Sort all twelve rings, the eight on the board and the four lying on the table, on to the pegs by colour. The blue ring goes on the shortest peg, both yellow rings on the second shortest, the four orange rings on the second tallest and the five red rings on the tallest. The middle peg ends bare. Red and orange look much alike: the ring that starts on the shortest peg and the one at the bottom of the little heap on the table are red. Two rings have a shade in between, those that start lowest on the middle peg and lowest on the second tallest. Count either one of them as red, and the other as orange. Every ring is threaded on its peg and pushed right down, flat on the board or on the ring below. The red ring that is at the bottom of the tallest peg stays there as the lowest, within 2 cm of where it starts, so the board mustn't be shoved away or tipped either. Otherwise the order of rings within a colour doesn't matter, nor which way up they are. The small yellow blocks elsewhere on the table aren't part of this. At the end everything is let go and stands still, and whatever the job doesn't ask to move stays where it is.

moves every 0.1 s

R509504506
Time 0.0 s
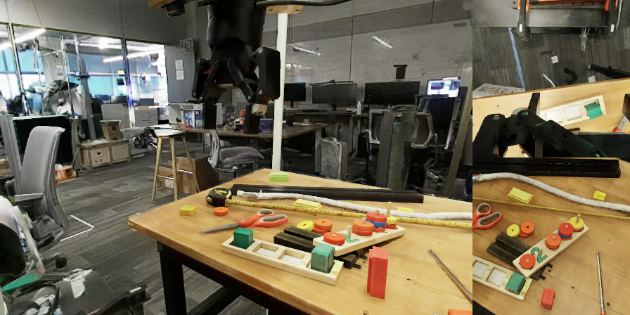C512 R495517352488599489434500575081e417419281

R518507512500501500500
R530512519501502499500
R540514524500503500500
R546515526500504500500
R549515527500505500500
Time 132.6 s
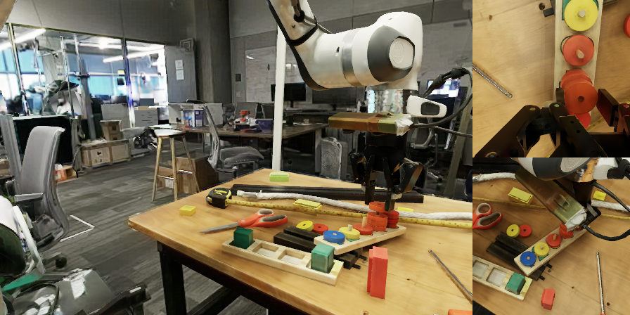C512 R568559390494600493448503585035e483439334

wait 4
R499501500
hold
R499502499
R499502499
R499502499
R499503499
R499503499
R499504499
R499505499
R499506499
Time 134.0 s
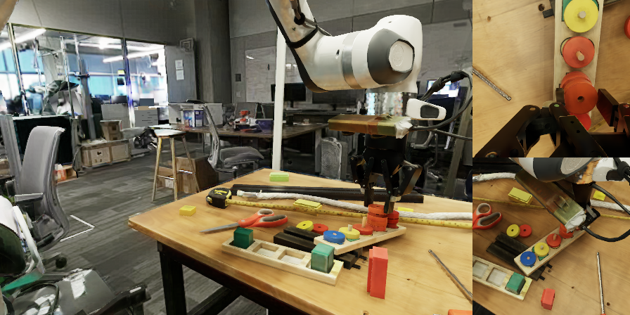C512 R568560390493599493448503585035e484440334

R499505500
R500504500
R500503500
hold
hold
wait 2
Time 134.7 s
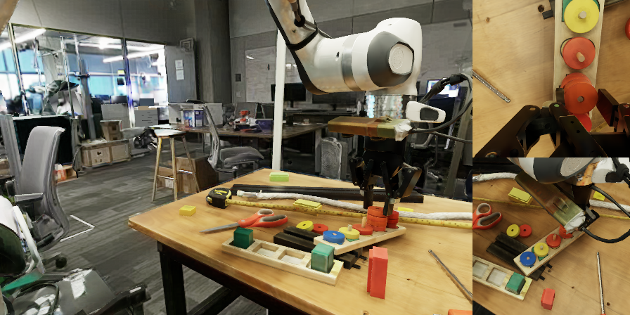C512 R567561390493599493448503585035e484440334

R501501500500500499518
R500501500500500499518
R500500499500500500518
R500499499500500500512
R500489500
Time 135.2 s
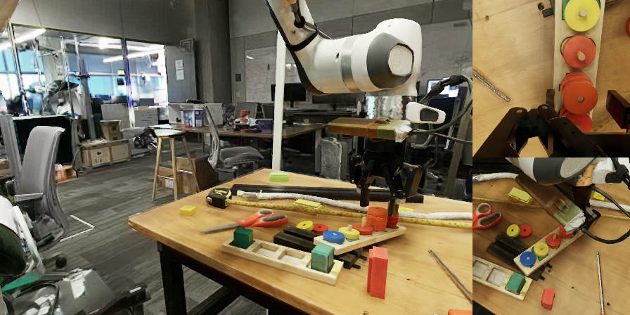C512 R568561390493600493448503585054e484440334

R500479501
R494478504500505499500
R487478506501509499500
R473483509501517498500
R461489511501522497500
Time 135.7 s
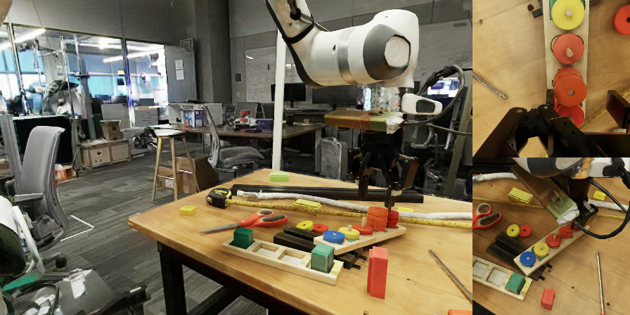C512 R566558393495600496456502590054e482438334

R453493512501526496500
R449495511501528496500
R452500507501526496500
R459503503501523496500
R467505500501519497500
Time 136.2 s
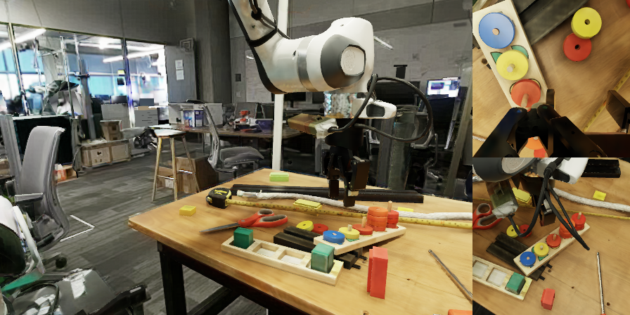C512 R551560399498600499482501598054e474433334

R477503498501515498500
R483503497501511498500
R488502497500509499500
R489502497500507499500
R490502498500506499500
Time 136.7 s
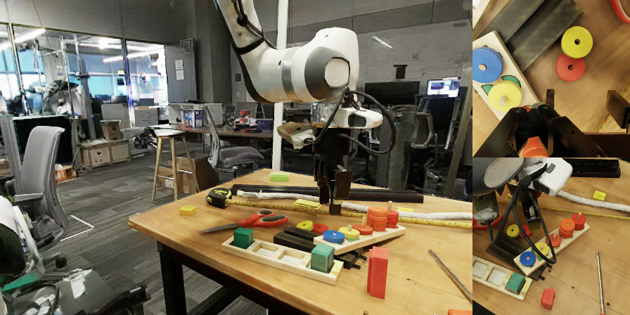C512 R546564400499600500492500600054e472432334

R491502499500505499500
R491503500500505499500
R492503500499505499500
R493502500499505499500
R495500500499504499500
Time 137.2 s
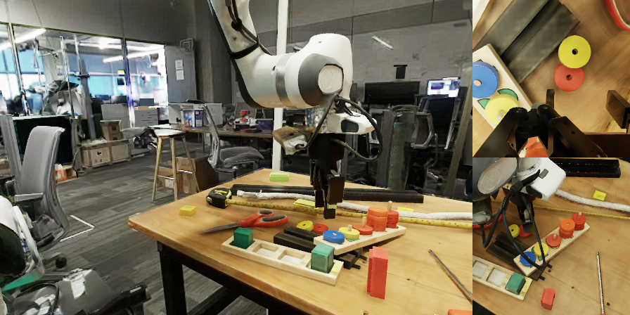C512 R544566400500600501496499600054e472432335

R497499499499503499500
R499498499
R499498499
R499498499
R498498499
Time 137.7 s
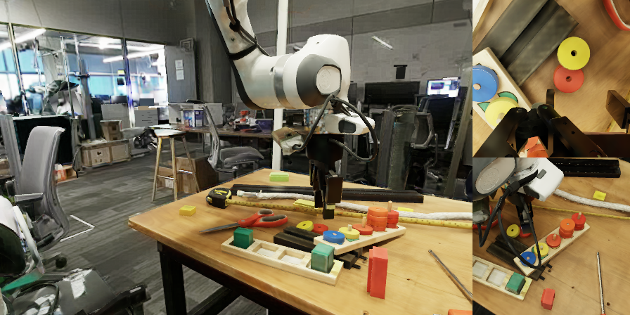C512 R543566400501600500498500600054e471432335

R499498499
R499498499
R500498498
R500498498
R499498498
R499498499
hold
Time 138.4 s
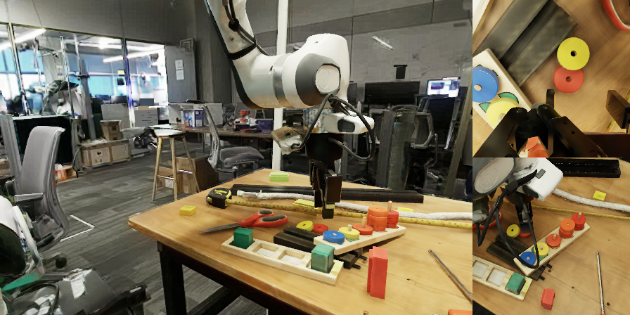C512 R543566400501600500498500600053e471432335

hold
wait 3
R499503499
R498506498
R498509498
R498511498
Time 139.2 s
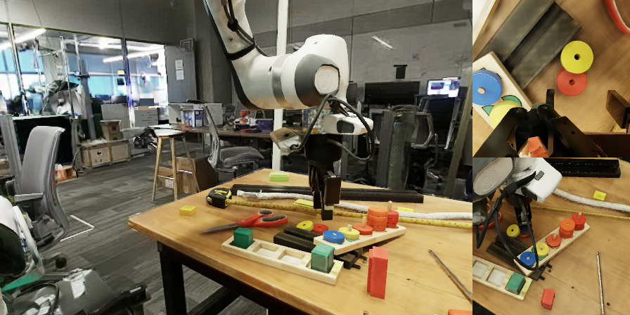C512 R542566399500600499498501600053e471432335

R500512499
R501512501
R502513502
R502515502
R502516502
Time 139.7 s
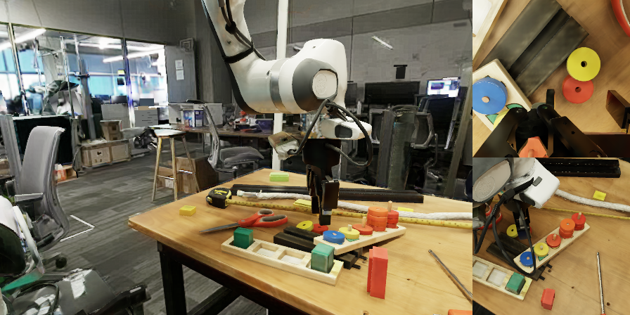C512 R541568397500600499498501600053e471432335

R502517502
R503518503
R503518503
R504515504
R504512505
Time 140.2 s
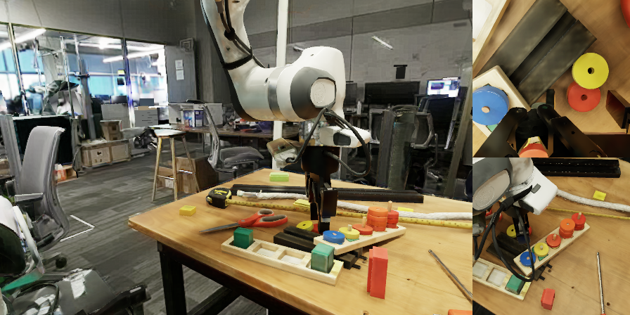C512 R540572396500600498498502600053e471433336

R504510506
R505508506
R504507505
R504506504
R504503503
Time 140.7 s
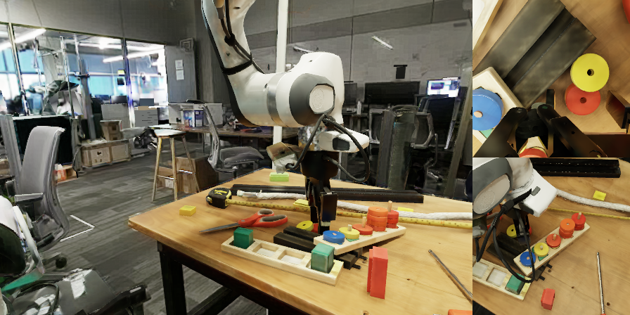C512 R541574397501600499498501600053e472434337

R503501503
R503499502
R502498502
hold
hold
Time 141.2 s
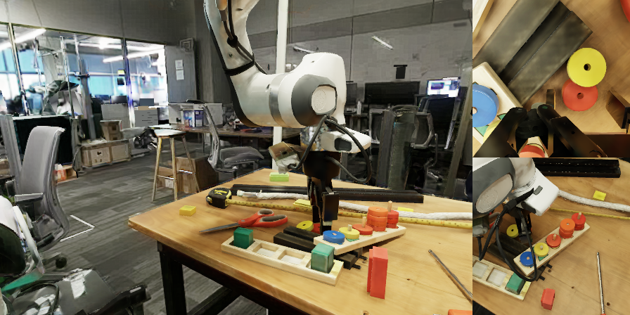C512 R542574398501600500499500600053e473434337

R498500499
R498500499
R498500498
R498500498
R499500498
R499500498
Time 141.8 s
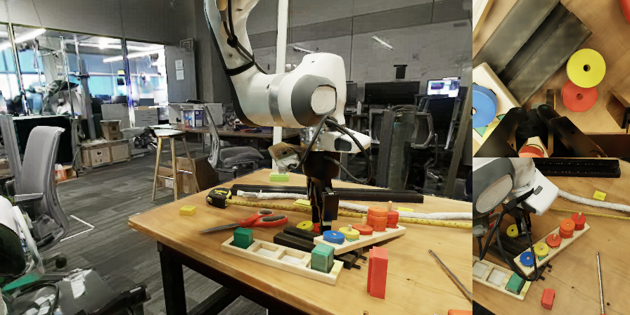C512 R542574398501600500498500600053e473434337

hold
hold
R499499499500500500460
R499499500500500500460
R500499500500500500460
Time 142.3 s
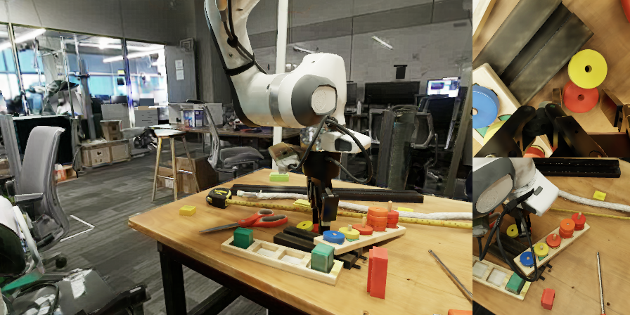C512 R541574398501600500498500600039e473434337

R500499500500500500460
R500499500500500500465
R500499500500500500465
R500499500500500500465
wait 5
R500500500
hold
hold
R503499500
R506498499
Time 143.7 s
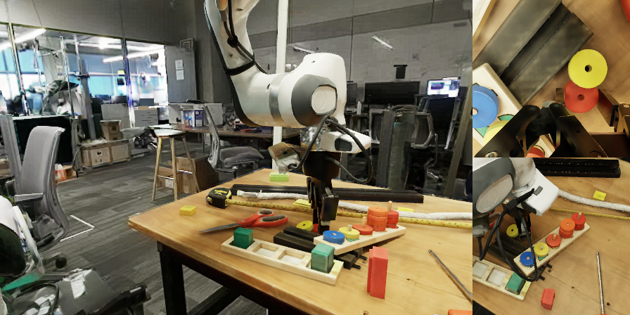C512 R542574398501600500498500600036e473434337

R509497499
R512496498
R512493498
R511490499
R511473499500498500490
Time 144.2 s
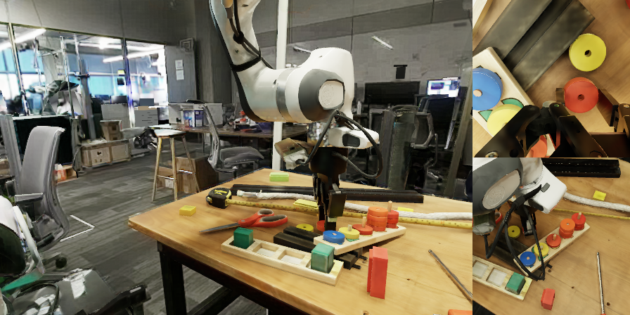C512 R545571397500600500498500600036e473434336

R511456499499495501490
R515447498499492501490
R518444497499489501490
R528459494499485501490
R536476493498481502490
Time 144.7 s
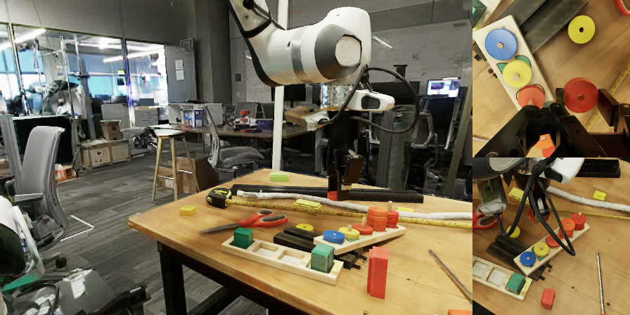C512 R551554397498600500485500599035e472431332

R545491492497478502490
R548501495497477503490
R541507499497482502490
R538510502497484501490
R533510504497486501490
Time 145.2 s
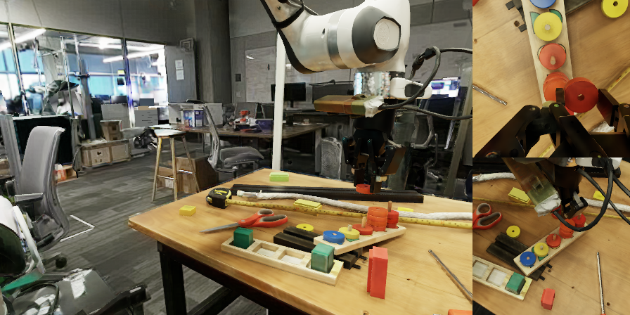C512 R564551394495600497462500592035e478435332

R530509504497487501490
R528507502497488500490
R522507501497492499490
R519509502498494499490
R516511502498496499490
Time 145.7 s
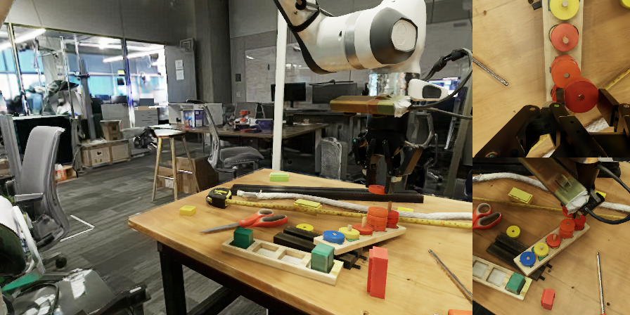C512 R570552395493600496452500587035e483439334

R516512502498497499490
R516512502498497499490
R516513502498497499490
R513511502498498498490
R512510502498498498490
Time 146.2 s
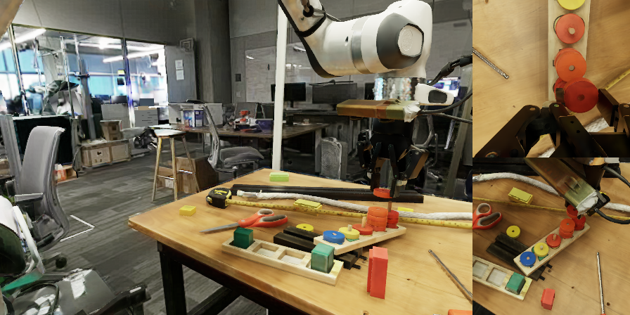C512 R573554395493600496449500586035e485442335

R510509501498499498490
R509508501498499498490
R508507500498499498490
R508507500498499498490
R508507500498500498490
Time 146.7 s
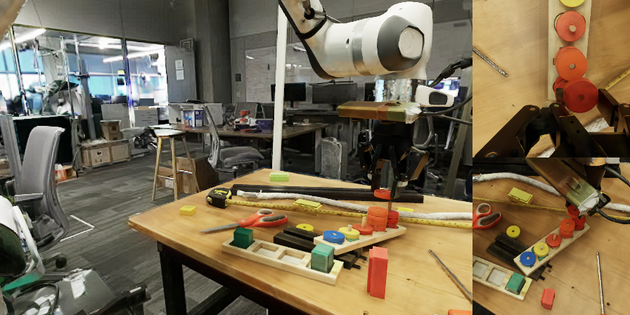C512 R573554395493600496448500586035e486443335

R508506500498500498490
R507506500
R505505501
R503503501
R501501502
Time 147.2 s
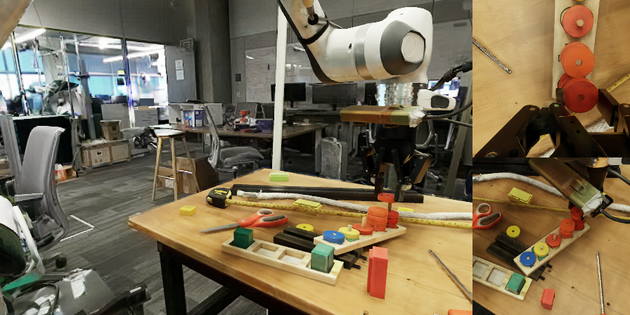C512 R575556395494600494447502585035e487444336

R500499501
hold
hold
hold
R500499500
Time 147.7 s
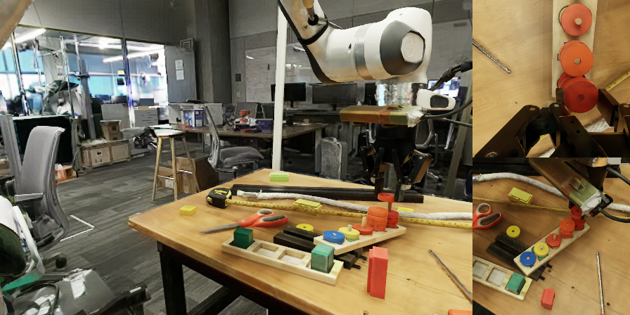C512 R575556395494600494449502586035e487444336

hold
R501500500
hold
R501500500
R501501500
hold
R502501501
R502501501
R503502501
R503502501
R503502501
R503503501
R503503501
R503503501
R503503501
R502502501
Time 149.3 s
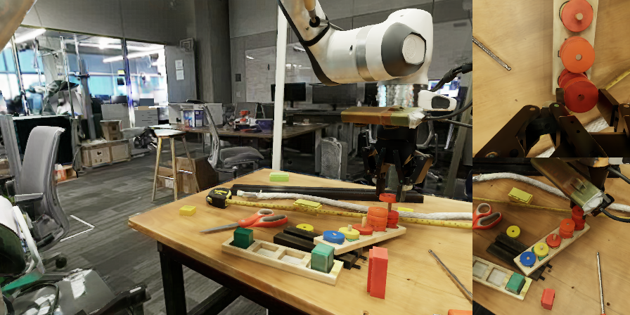C512 R576557396495600494449502586035e488445337

hold
hold
hold
R499498499
R499499499
R498499499
R498499499
R498499499
R498499499
R498499499
R498499499
R498499499
R498499499
R498499499
R498499499
R498499499
R498499499
hold
hold
hold
hold
R499499500
R500500500
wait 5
R501501500
hold
hold
hold
hold
R501501501
R501501501
R501501501
R501501501
R501501501
R501501501
R501501501
R501501501
R501501501
R501501501
R501501501
R501501501
R501501501
R501501501
R501501502
R501500502
R501500502
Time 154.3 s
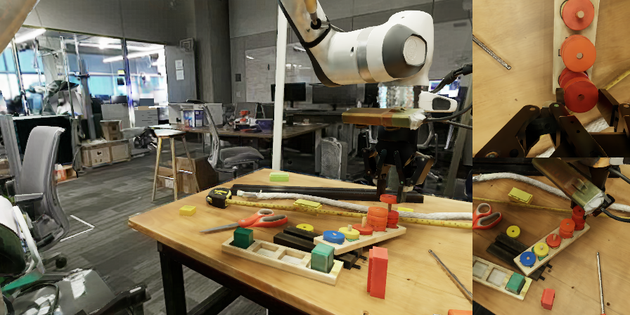C512 R577557396494600494448502586035e488446337

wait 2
R500500501
R500501501
hold
R500501500
R500501500
R500501500
R500502500
R500503500
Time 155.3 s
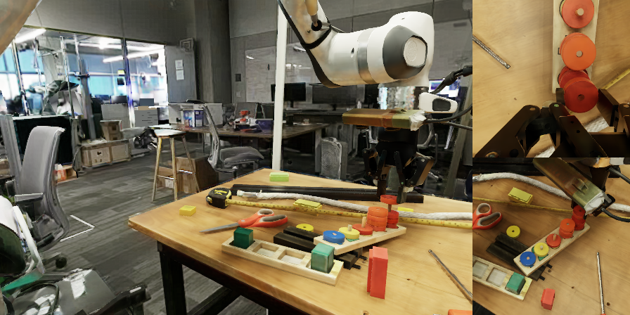C512 R577558396494600494448502586035e489446337

R500504500
R500504500
R500506500
R500508500499500500490
R501508500
